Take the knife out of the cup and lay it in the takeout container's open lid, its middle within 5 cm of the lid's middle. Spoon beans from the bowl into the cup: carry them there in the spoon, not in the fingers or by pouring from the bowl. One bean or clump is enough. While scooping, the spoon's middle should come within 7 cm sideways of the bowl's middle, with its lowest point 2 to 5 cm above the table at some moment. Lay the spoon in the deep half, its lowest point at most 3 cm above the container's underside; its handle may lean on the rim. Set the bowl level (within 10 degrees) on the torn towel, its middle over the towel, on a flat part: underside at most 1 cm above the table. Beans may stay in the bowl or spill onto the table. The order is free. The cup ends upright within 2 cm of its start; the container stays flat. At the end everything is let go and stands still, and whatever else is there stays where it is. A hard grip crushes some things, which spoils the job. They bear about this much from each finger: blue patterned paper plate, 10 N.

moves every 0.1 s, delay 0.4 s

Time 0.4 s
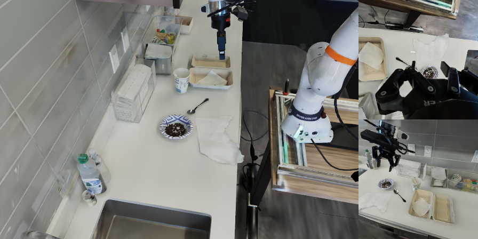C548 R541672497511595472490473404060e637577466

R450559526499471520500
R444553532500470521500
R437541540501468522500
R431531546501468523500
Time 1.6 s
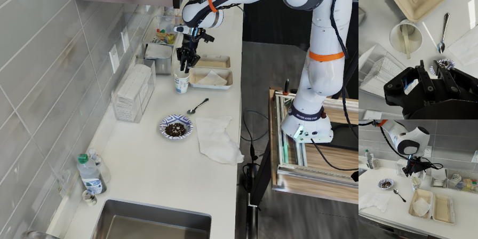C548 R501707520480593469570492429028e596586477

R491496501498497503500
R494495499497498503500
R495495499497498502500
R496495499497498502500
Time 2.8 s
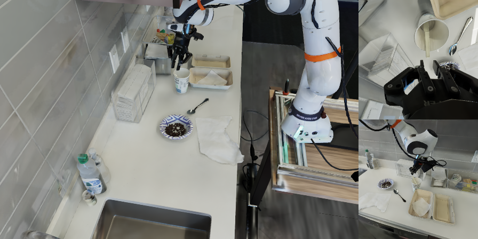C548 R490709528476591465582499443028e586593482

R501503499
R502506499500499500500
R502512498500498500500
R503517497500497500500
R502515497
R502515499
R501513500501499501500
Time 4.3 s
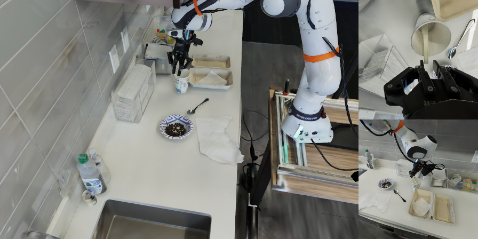C548 R491717526478590462584498446028e583596484

R498504504503501501500
R498502505503501501500
R498502505503501501472
R498502505503501501472
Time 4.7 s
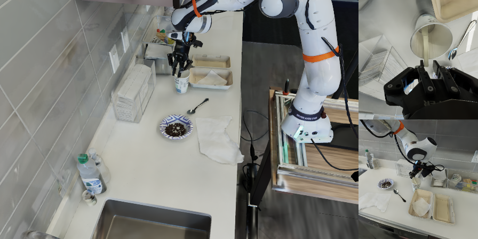C548 R491719526478590462584497446028e582597484

R499502503502501501475
R500502501502500501485
R501502500501500500490
R502502500501500500490
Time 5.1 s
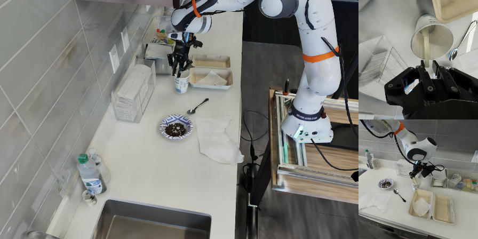C548 R491719526478590462584498446020e582597484

R503502499500500500490
R503502499
R503502499
R503502499
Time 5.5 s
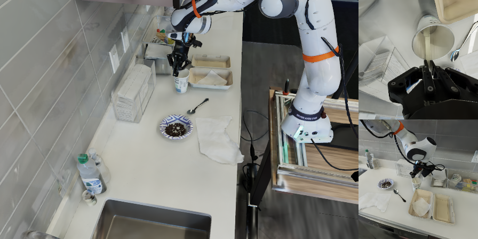C548 R490719527477590464584500446010e582597484

R503502499
R503502499
R503502499
R503502499
R503502499
R503502499
R503502499
R503502499
R503502499
R503498497501500499490
R502494495
R500482489504500497490
R498471483507500495490
R496460476512500491490
R494453470516501489490
R492456469521501485490
R492463470526502483490
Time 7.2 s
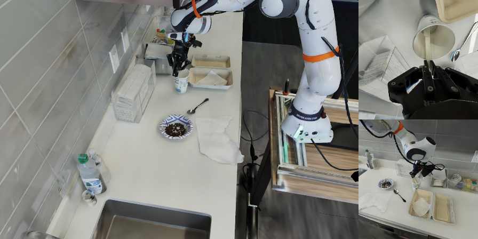C548 R490719527477591465584500446010e582596483

R494471477527506481490
R495475484528509481490
R508483504520521482490
R520489522514532485490
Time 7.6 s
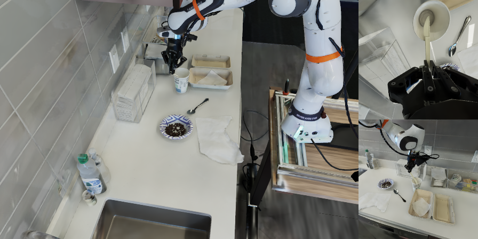C548 R486709520486596477585500448010e585592477

R532495542510545487490
R539498552508553487490
R543498554507560487490
R543498551506563487490
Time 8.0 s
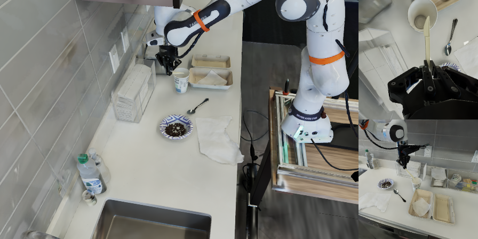C548 R484703510501600502583500444010e586591468

R542498547504565488490
R541499545502566489490
R540499545501566491490
R540498544500567491490
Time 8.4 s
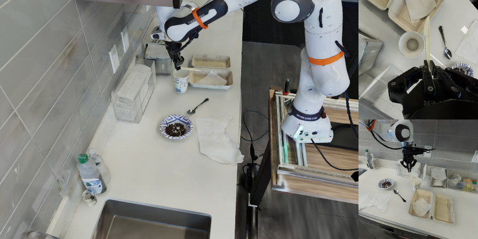C548 R496704523515599504541497409010e584592470

R540498543499567492490
R540497542498566492490
R540498542497566493490
R540498541496566493490
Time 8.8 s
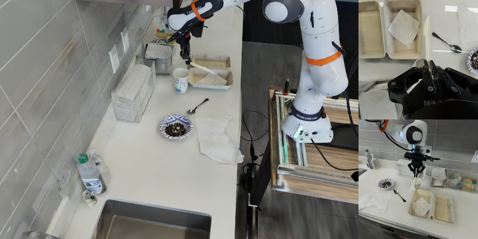C548 R509706537521597492476497403010e582594475

R540499540495566494490
R540500538494566495490
R540503536494565496490
R540505536494565497490
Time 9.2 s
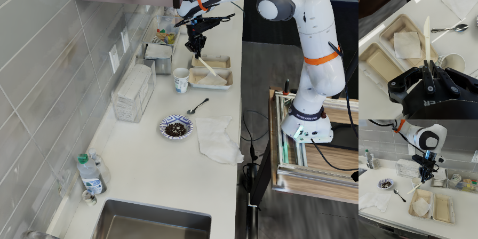C548 R521708551514597478421497439010e582596481

R539511538495565498490
R538516539495566499490
R536521538495563499490
R535524536495561499490
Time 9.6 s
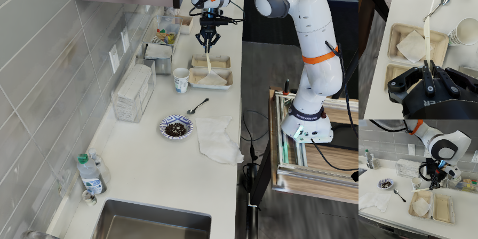C548 R534710565497595469400497501010e584597488

R529522532496554499490
R525520529496549499490
R518515523497540500490
R513511519497533500490
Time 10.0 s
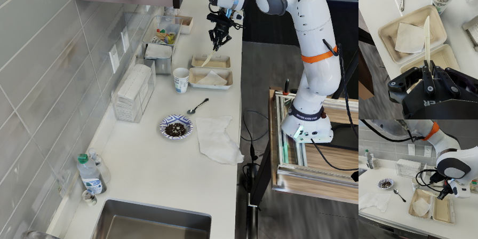C548 R546716579476594474421497561010e586597493

R508505514497524500490
R504501510498517500490
R499497507498511500490
R496495504498507500490
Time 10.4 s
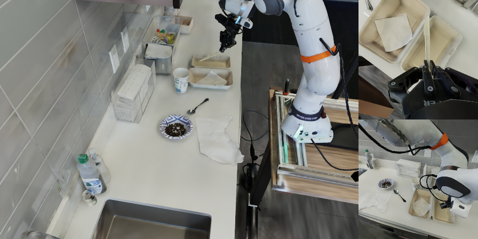C548 R555724588466593487458498591010e586599496

R495494502498504501490
R495494502499503501490
R495494501
R495494501
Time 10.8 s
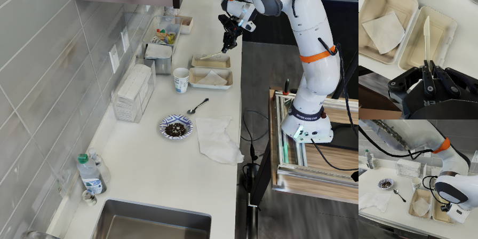C548 R558726591465593492473499596010e586600497

R496494501
R496494500
R495495500
R495496499
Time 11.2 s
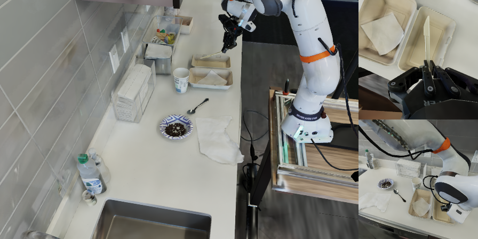C548 R558726591464593492475499597010e586600497

R497498498
R499499498
R500500498
hold
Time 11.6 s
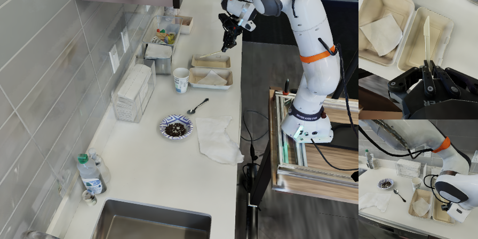C548 R558725592464593493477499597010e586600496

hold
hold
hold
hold
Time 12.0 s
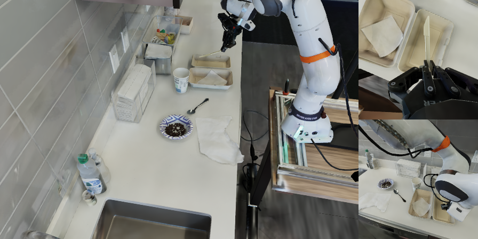C548 R557725591464593492477499597010e585600496

R501503501
R501506501
R502514501499500502490
R503523501499499503490
R504531502498499505490
R505534503499498505490
R504531504499498504490
R503527505500498503490
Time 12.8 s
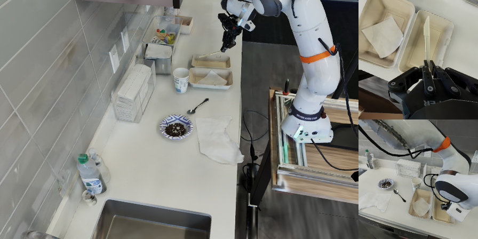C548 R557726591463592492477500597010e585600497

R500522504500498503490
R499518504500498503490
R499515503500498502490
R500514503
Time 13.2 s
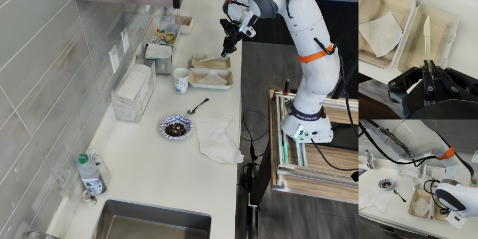C548 R558734590459591490478501597010e583604501

R500513503
R500513502
R500513502
R500511502
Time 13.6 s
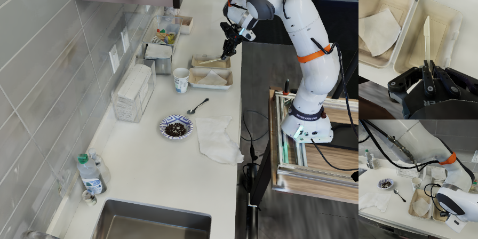C548 R558739591458590489477501597010e582607503

R500508503
R500506503501499502517
R500505503501499502517
R501504502501499502517
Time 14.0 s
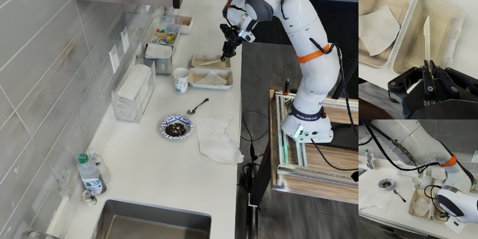C548 R558741591458590489477501597010e582609504

R501504501501499501508
R501504501
R501503501
R500502502
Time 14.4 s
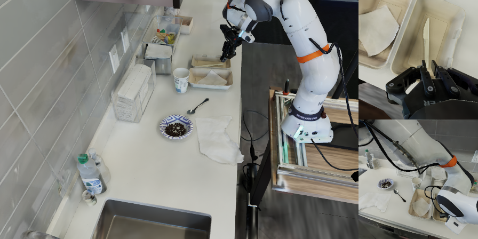C548 R558742591457590489477501597023e581609505

hold
hold
hold
hold
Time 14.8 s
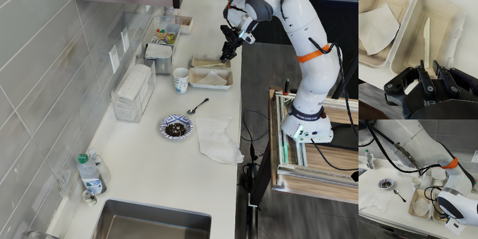C548 R558743591456589489476501597027e582609506

hold
hold
hold
hold
hold
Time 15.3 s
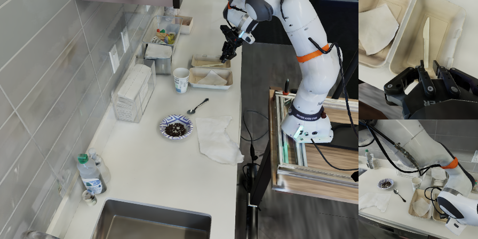C548 R558743592456589489476500597027e582610506

R500494499
R500489499500499500500
R499475496500497499500
R499461494500496499500
R491455472500492498500
R483455451499489498500
R476462428498487497500
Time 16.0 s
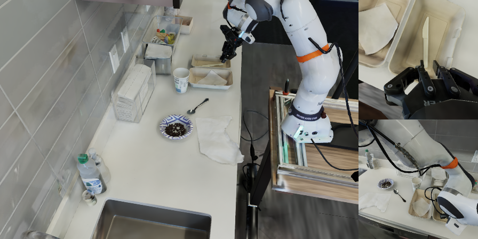C548 R558743592456589490476500597027e582609506

R474470415498487496500
R476477409498487496500
R478482407499488497500
R482486408499488497500
